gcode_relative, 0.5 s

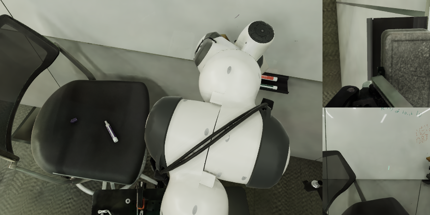R 631 -226 187, 33 -7 -94, 92 -18 34, 47. Camera 38 60 992, 46 0 -89, 1 -100 1

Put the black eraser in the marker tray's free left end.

G91 G1 X9.2 Y4.2 Z-17.8 A0.0 B0.0 C0.0 S6.9
